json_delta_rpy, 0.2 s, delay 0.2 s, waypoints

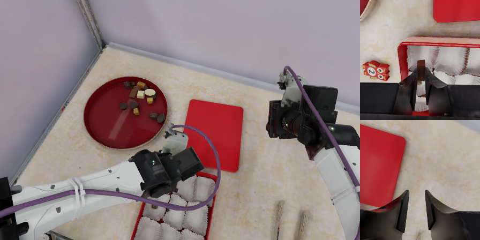R 527 -162 136, 59 26 -76, 40 -92 0, 32. L 288 99 69, 40 12 -91, 8 -99 -10, 13. Camera 152 1 750, 43 15 -89, 33 -94 0

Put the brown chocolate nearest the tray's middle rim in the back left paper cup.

{"right": {"position": {"x": 0.0, "y": 0.0, "z": 0.1}, "rotation": {"roll": -0.4, "pitch": -0.1, "yaw": -0.5}}, "left": {"position": {"x": 6.9, "y": 5.8, "z": -31.7}, "rotation": {"roll": 1.8, "pitch": -0.6, "yaw": 1.5}, "grip": 0.00}}
